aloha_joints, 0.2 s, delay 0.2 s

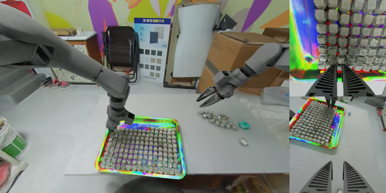R joints 60 -71 -127 -82 35 12 63, 549 -292 208, 14 49 -86, 97 11 22, 33. L joints -56 23 137 -103 -55 57 -31, 453 220 40, 1 26 -96, -100 6 0, 15. Base. Camera 50 26 654, 78 0 -63, 0 -100 0
[-0.977, 0.398, 2.397, -1.803, -0.968, 0.988, -0.545, 0.13, 1.054, -1.237, -2.219, -1.438, 0.605, 0.207, 1.097, 0.27, 0.000, 0.000, 0.000]

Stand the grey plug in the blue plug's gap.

[-0.975, 0.397, 2.397, -1.802, -0.968, 0.988, -0.542, 0.25, 1.054, -1.237, -2.219, -1.438, 0.605, 0.207, 1.097, 0.29, 0.000, 0.000, 0.000]
